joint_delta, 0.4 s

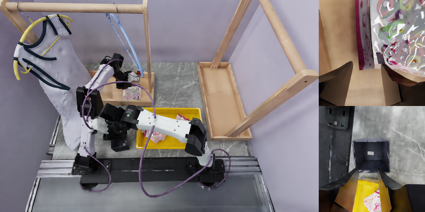R joints 71 115 111 -56 -16 -24, 120 153 173, -11 55 -83, 98 18 -1, 34. L joints -14 142 129 -64 18 76, 516 172 49, 16 -34 -93, -99 0 -17, 50. Camera -123 -39 936, 47 -2 -88, -1 -100 1

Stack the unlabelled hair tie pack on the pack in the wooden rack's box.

R473446443528486487501 L502472505490503495499
